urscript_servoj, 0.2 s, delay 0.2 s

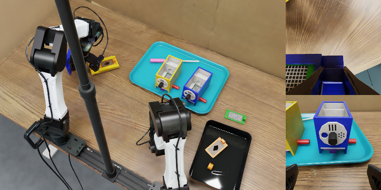R joints 43 115 21 69 44 17, 343 -97 63, 96 -7 -28, -7 -100 1, 89. L joints 13 108 78 -71 -27 72, 279 392 107, -26 40 -88, -89 -46 5, 26. Camera -259 -285 1067, 48 29 -83, 51 -86 -1
servoj([0.7446, 2.0112, 0.3650, 1.2059, 0.7755, 0.3016]) # right
rq_move(1) # right
servoj([0.2272, 1.8856, 1.3540, -1.2350, -0.4738, 1.2609]) # left
rq_move(181) # left

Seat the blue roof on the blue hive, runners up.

servoj([0.7449, 2.0039, 0.3622, 1.1975, 0.7974, 0.3124]) # right
rq_move(0) # right
servoj([0.1091, 1.8645, 1.4832, -1.3296, -0.2243, 1.2634]) # left
rq_move(255) # left
